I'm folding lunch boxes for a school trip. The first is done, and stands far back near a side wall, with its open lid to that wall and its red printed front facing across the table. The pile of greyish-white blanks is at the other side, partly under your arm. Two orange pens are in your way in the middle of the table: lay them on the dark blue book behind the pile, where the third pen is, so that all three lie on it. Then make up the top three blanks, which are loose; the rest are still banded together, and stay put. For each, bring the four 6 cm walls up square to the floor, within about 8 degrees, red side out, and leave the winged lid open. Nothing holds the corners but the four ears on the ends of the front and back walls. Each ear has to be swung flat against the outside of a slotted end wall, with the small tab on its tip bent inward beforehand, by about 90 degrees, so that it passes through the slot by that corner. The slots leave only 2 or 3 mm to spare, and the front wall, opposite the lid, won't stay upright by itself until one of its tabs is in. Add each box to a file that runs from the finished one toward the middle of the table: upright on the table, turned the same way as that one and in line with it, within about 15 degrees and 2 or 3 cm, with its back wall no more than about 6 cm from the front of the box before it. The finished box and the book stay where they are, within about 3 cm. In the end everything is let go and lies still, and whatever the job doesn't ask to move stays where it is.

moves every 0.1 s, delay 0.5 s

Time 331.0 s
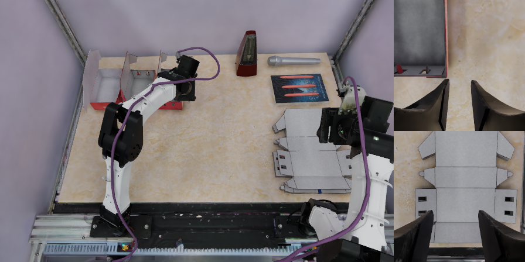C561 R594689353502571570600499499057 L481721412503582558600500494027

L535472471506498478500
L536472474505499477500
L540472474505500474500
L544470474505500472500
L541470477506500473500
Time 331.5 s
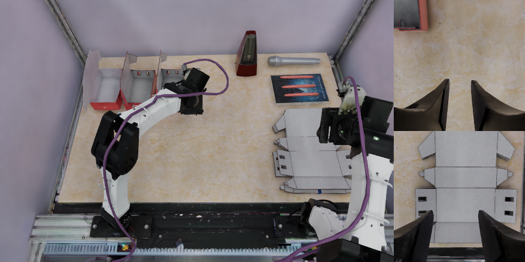C561 R594689353502571570600499499057 L489719394507584555600496494027

L544470475505500472500
L546469474505500470500
L543469477505500472500
L545468475505500471500
L547466475505500470500
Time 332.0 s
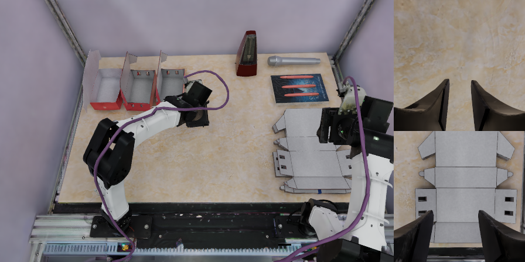C561 R594689353502571570600499499057 L497722381520583551598478496027

L543467477505500472500
L544466475504501471500
L546465475504500469500
L543464478505500470500
L547465477505500470500
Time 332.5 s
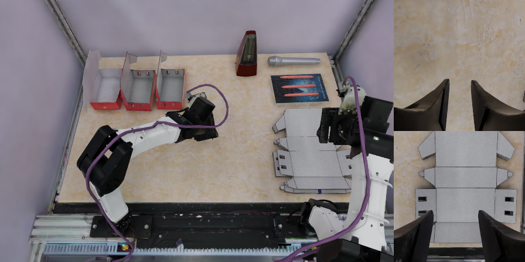C561 R594689353502571570600499499057 L507725370538579548591458498027

L550464479505500470500
L545463485505500473500
L547470485504500476500
L548479487503500479500
L540483489502500483500
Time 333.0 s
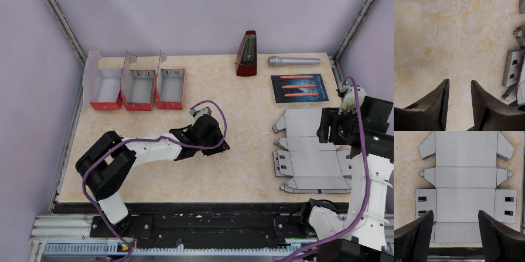C561 R594689353502571570600499499057 L516728359552572546581442500027

L543486491502499485500
L546482497504498485500
L542477501505498486500
L546476502505498487500
L544473505506498488500
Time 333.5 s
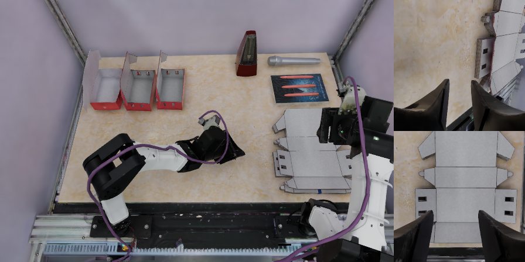C561 R594689353502571570600499499057 L530727351567559545567425499027

L545472507506497488500
L536473505506498489500
L531475503505498491500
L529473504505498491500
L530472504505498491500
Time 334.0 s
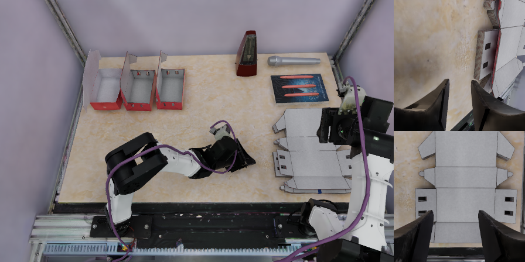C561 R594689353502571570600499499057 L539734347569559542564423501027

L528474502504499491500
L525476501504499492500
L524475501504499492500
L524474501504498492500
L524474500504498492500
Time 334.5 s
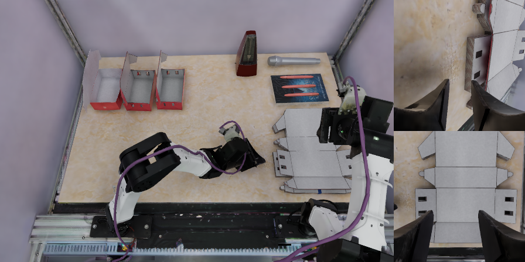C561 R594689353502571570600499499057 L548735349570556544562422500027

L522474500504499492500
L518474500504499492500
L515474501503499493500
L515472501504499492500
L515472501504499492500
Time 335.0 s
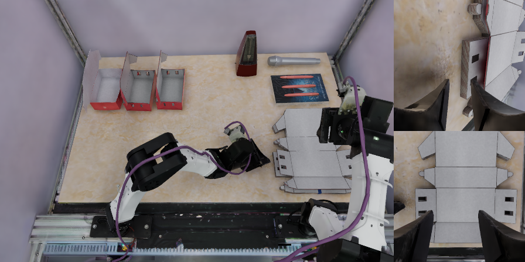C561 R594689353502571570600499499057 L553736349571555544562421500027

L514472501504499492500
L514473501503499493500
L510477501503499494500
L506483501502499496500
L502488501501499497500
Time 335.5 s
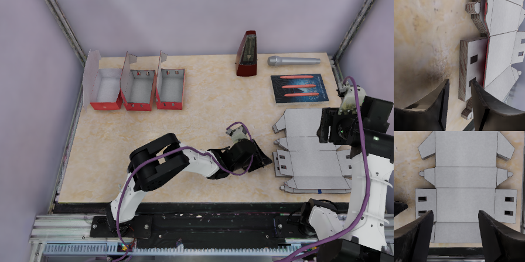C561 R594689353502571570600499499057 L555737349571555545561421500027

L500491501
L500492501
L500492500
L500493500
L499495500
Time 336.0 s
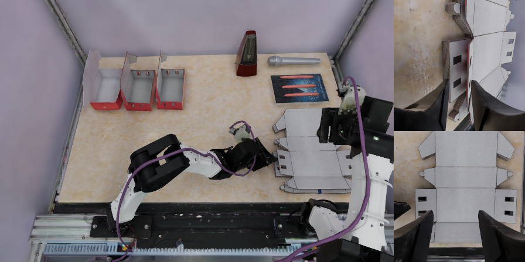C561 R594689353502571570600499499057 L559732349573550547557418499027

hold
L499502500
L498504499
L498504499
L498504499
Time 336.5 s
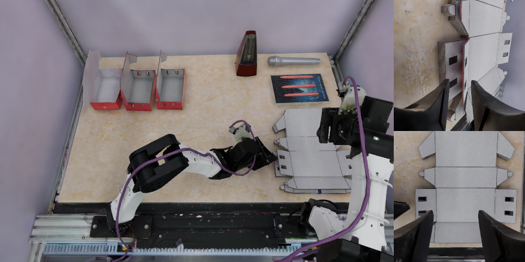C561 R594689353502571570600499499057 L559730349573549547556417499027

L498504499
L499504499
L499504499
L499504499
L499504499
L503505497
L507507495500499501500
L509508495
L511509496
L512510500
L513511503
L512515503
L511517501499499503500
L511518500499499503500
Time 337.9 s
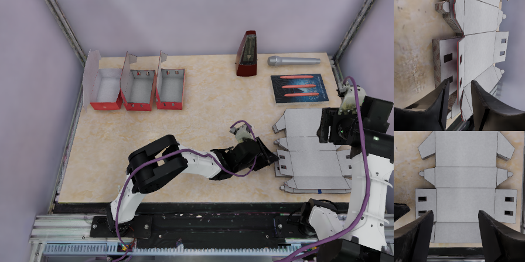C561 R594689353502571570600499499057 L560729348574548547555417498027

L511517500499499503500
L511518501499499503500
L511519501499499504500
L508518501499499504500
L509519500499499504500
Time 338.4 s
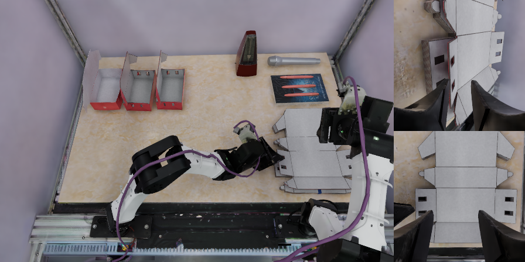C561 R594689353502571570600499499057 L563728348575546548554416498027

L509519500499499504500
L509519500499499503500
L506518499499499504500
L503518499499499504500
L503516500499499504500
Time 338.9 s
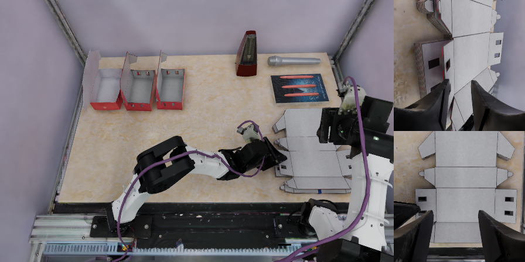C561 R594689353502571570600499499057 L566729348575546548553415498027

L502516500499499503500
L502516500499499503500
L501515499499500503500
L500513499499500503500
L499509500
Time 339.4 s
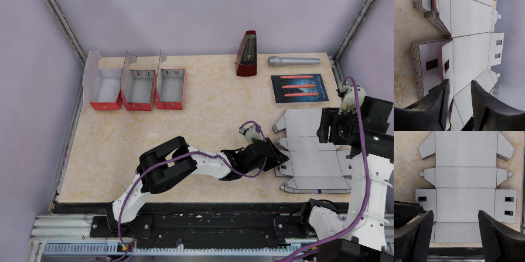C561 R594689353502571570600499499057 L568730348575546548553416498027

L499505500
L498505500
L498505499
L498505499
L498504499
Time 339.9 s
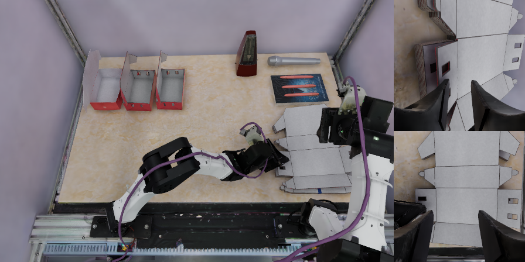C561 R594689353502571570600499499057 L569732348574547548554416498027

L498504499
L498504499
L498504499
L498503500
L499503500
L499502500
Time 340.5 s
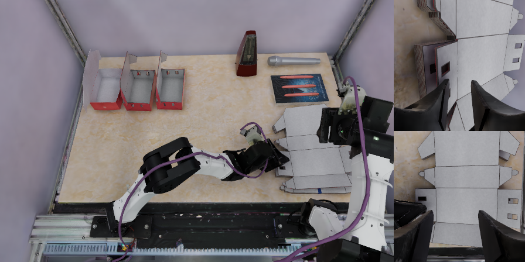C561 R594689353502571570600499499057 L569732348574547548555416499027

hold
hold
hold
hold
hold
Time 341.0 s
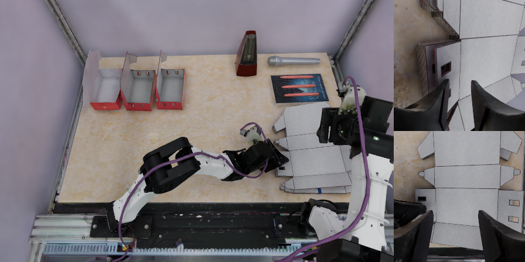C561 R594689353502571570600499499057 L569733348573548548555417499027

L500493500
L500486500
L489482500
L481478500
L480476500
L479473499
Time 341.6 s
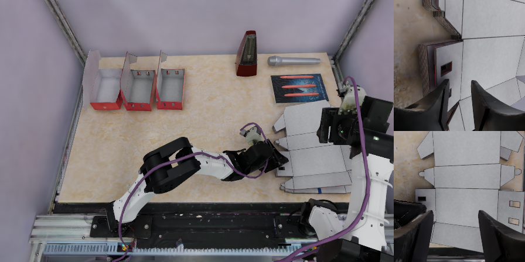C561 R594689353502571570600499499057 L569733348573549548556417499027

L483470502502501496500
L484468504502500495500
L487462507503500493500
L492461507503500492500
L497467507503501492500
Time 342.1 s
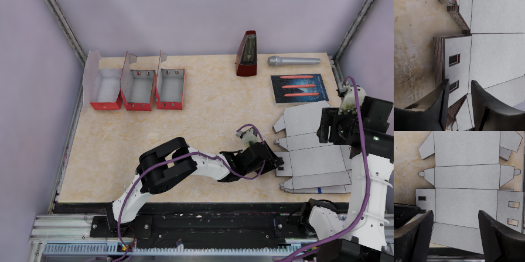C561 R594689353502571570600499499057 L564735346571552547559420500027

L501471506503501492500
L503475506503501492500
L503477507503501491500
L504478507503501491500
L504477507503501491500
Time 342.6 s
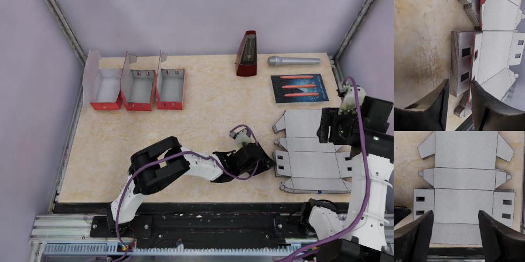C561 R594689353502571570600499499057 L557735346569555547562422501027

L505476508503500491500
L505477507503500491500
L504477507503500492500
L504478507503500492500
L504478507503500492500
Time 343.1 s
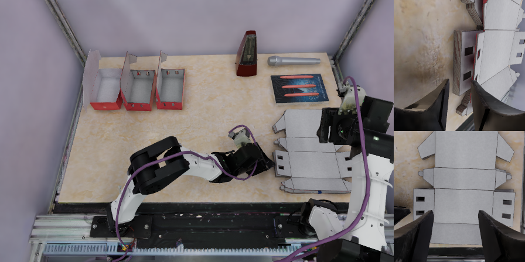C561 R594689353502571570600499499057 L557735345569556546562422501027

L504479506503500493500
L504480505502500494500
L504482503502501495500
L503485501501501496500
L502488500
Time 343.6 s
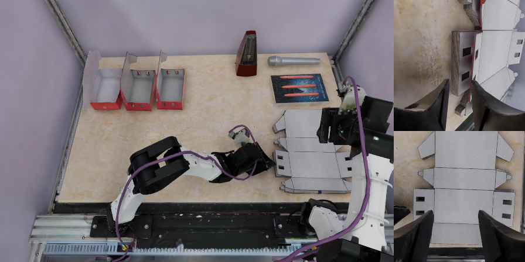C561 R594689353502571570600499499057 L557735346570554547561421500027

L500494500
hold
L498505499
L499505500
L499504500
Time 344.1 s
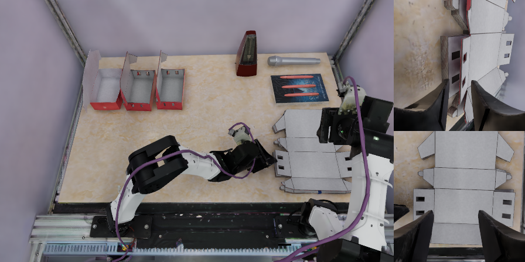C561 R594689353502571570600499499057 L558731347573549547556417499027

L499503500
L499503500
L499503500
L500503500
L500503500
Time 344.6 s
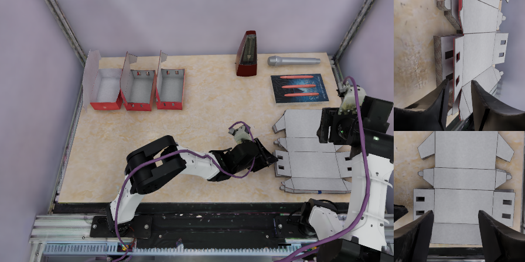C561 R594689353502571570600499499057 L558729347574548547555417498027

L500503500
L498505501
L496507502500502501500
L495508503
L495509503
L497506501
L500504499
L501503498
L502502499
L502502499
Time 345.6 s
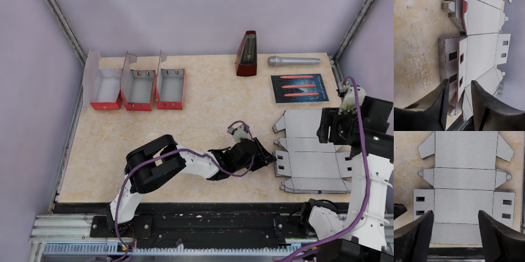C561 R594689353502571570600499499057 L557730348574549547556417498027

L501502499
L501503499
L501504499
L501504499
L500504499
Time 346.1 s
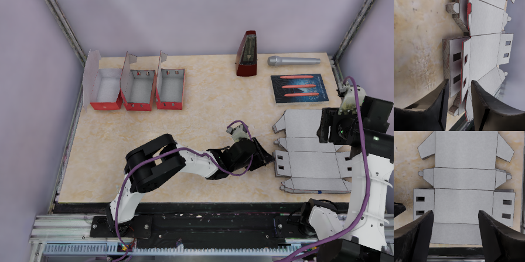C561 R594689353502571570600499499057 L556731348574550546557418498027

L500505499
L500505499
L500505499
L500504499
hold
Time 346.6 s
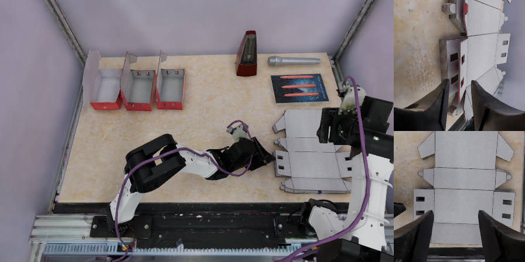C561 R594689353502571570600499499057 L557730349575548546555417497027

hold
hold
L504501499
L508503498
L511504499
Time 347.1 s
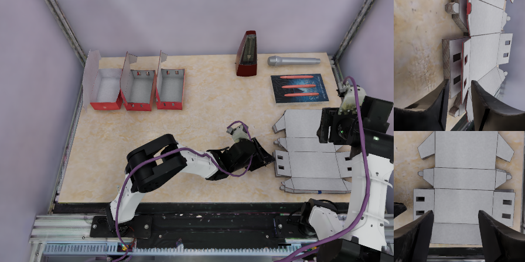C561 R594689353502571570600499499057 L557731349574549546556417497027

L513501500
L515495501
L515491500
L515492500
L514494500
L514496500
L513497500
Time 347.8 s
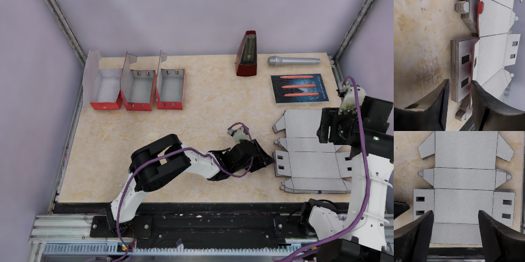C561 R594689353502571570600499499057 L557735349573550546557418498027

L513497499
L513497500
L511496500
L511496501
L512496501
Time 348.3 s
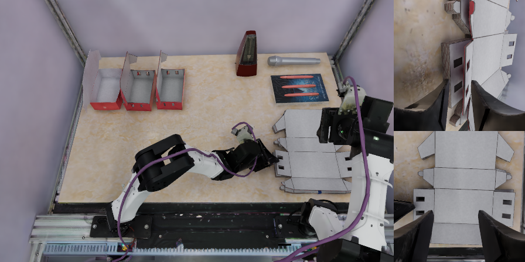C561 R594689353502571570600499499057 L561735349574549545556417497027

L511497500
L508497500
L504497500
L504497500
L504497500
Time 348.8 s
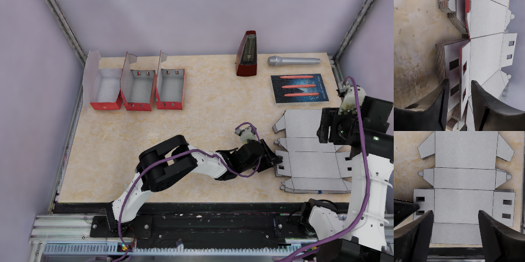C561 R594689353502571570600499499057 L564735349575549545556417497027

L504497500
L503497500
L502498500
L501498501
L500498501
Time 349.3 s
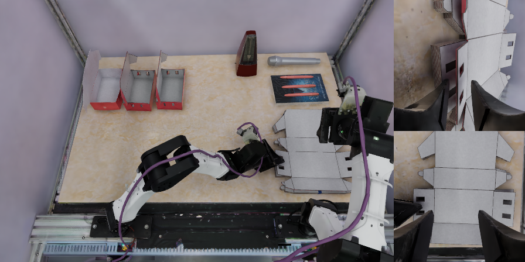C561 R594689353502571570600499499057 L565735349575549545556417496027

L501498501
hold
hold
hold
hold
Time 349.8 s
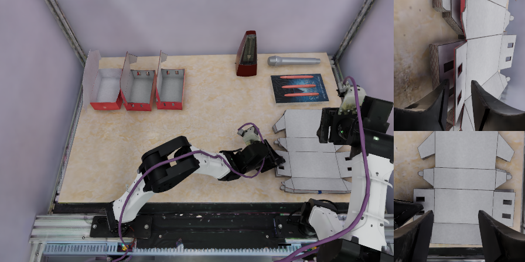C561 R594689353502571570600499499057 L566735348574549546556418498027

hold
L500500500500501500473
L500500500500501500473
L500500500500501500484
L496506499
L496506499
L496506499
L497505498
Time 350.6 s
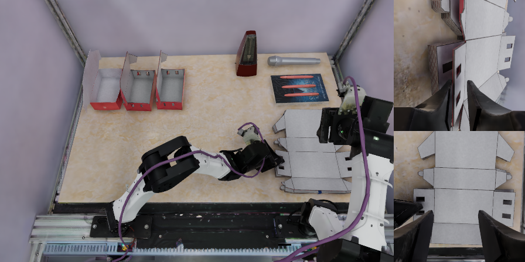C561 R594689353502571570600499499057 L566735349574549547556417498017

L497505498
L497505497
L497505498
L497505498
L497505498
L497505498
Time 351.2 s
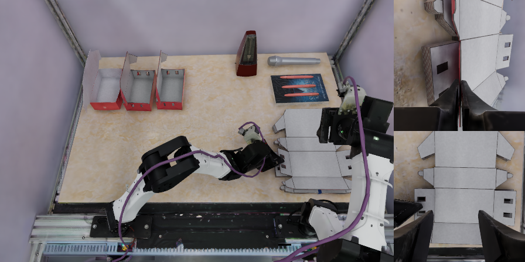C561 R594689353502571570600499499057 L567733349575547547555416497002

L497505498
L497504499
L497505499
L497505499
L498504498
L498504498
L498504499
L498504499
L498503499
L499502499
L499502500
L499502500
L499502499
L499502499
L499502499
L499502500
L499502500
L499502500
L499502499
R500500500500500500460 L498488499
R500500500500500500460 L496474499
R500500500500500500460 L491461500
R500500500500500500481 L489448500
R500500500500500500487 L482444503502500496499
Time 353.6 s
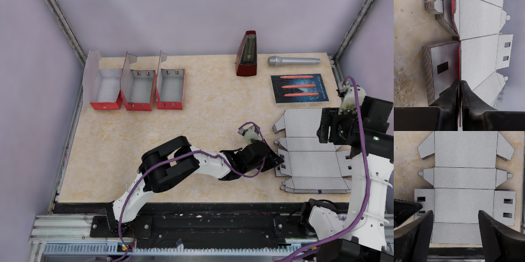C561 R594689353502571570600499499057 L567733349575547547555416497002

L478438507504499492499
L475433512505499489499
L488436517506498486499
R496503501500495500500 L489439522507498484499
R491506503501490501500 L487445524508498483499
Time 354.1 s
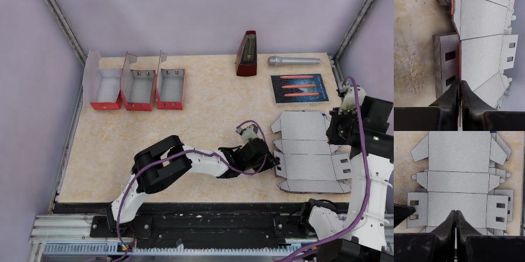C561 R594689353502571570600499499000 L563732347571555544562421499002

R487509505502485501500 L477449525508498483499
R488509504502486502500 L488444526510498482499
R487509506502485502500 L490441528511498480499
R486507507503484502500 L491442529512499480499
R484509508504481502500 L483445529511499481499
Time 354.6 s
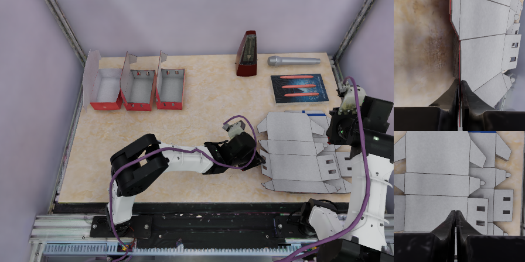C561 R594689353502571570600499499000 L549726345566562541568427501002

R486508507504484502500 L491442529512498480499
R486508507504483503500 L491441530513499480499
R485507507504483503500 L490443529514500480499
R483508507504481503500 L483446530514500481499
R485507506504484503500 L490445531515499481499
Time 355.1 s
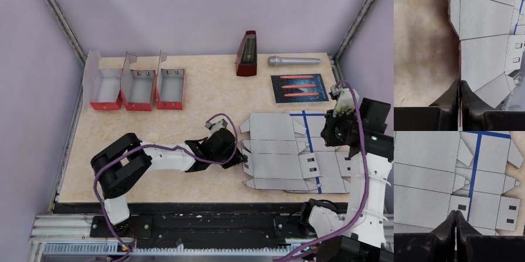C561 R590692353490571570599500514000 L532728348564566539570429505002

R484507506504483503500 L491444532516500481499
R483507506504482503500 L490444531516501482499
R482509506505480504500 L482447533516501483499
R484508505504483504500 L488448532516500483499
R483508504504482504500 L486451530516501484499
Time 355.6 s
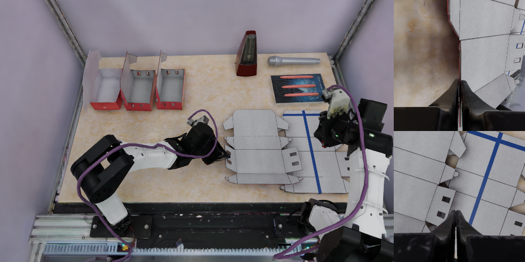C561 R586695355477569568595502531000 L517728352564566540570429508002

R482507504505482504500 L484455528515502486499
R479508505505480504500 L476457529516501487499
R482506503504484504500 L486456529516501487499
R481507503504482504500 L486462525517502488499
R479507503504480505500 L485470523516503488499
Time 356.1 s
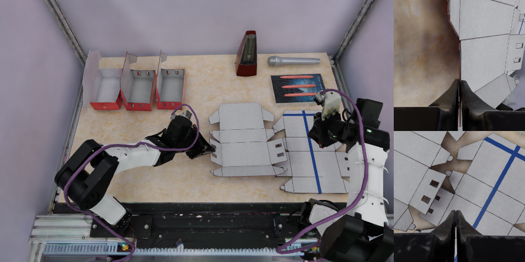C561 R583698357465568565589503545000 L505726357565564541567426509002

R477509503504479505500 L480475523516502489499
R475510503504476506500 L479480526518502489499
R473510503505474506500 L484481527521503489499
R476506502505478506500 L493477527522503489499
R474505502505476507500 L501484527521503490499
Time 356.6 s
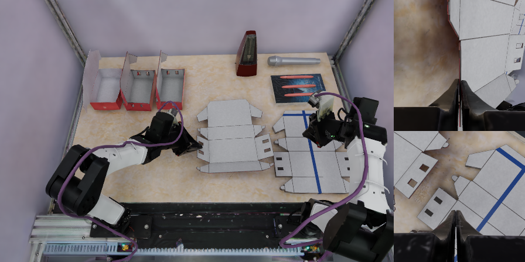C561 R579702359453565560580503560000 L493726360566563541565425510002

R473503502506474507500 L508491528519503491499
R470504503506471508500 L510495528518502492499
R469506503506470508500 L509497528517501492499
R469506502506470509500 L505500525515499494499
R470505501506471509500 L503503523513497496499
